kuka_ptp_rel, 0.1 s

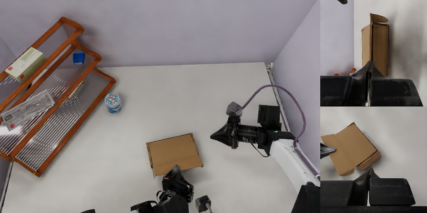R joints -6 95 56 -22 -65 -44, 346 -200 122, 32 88 -37, 89 -41 -21, 0. L joints -72 106 43 37 -35 56, 243 -66 79, 76 -53 -36, -47 -7 -88, 2. Camera 58 13 918, 46 -3 -89, -4 -100 1

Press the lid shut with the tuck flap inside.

R: PTP_REL {A1 0.45, A2 0.05, A3 0.08, A4 0.14, A5 0.35, A6 0.20}
L: PTP_REL {A1 -0.15, A2 0.52, A3 -0.21, A4 1.13, A5 -0.36, A6 0.59}
L: GRIP(0.0)
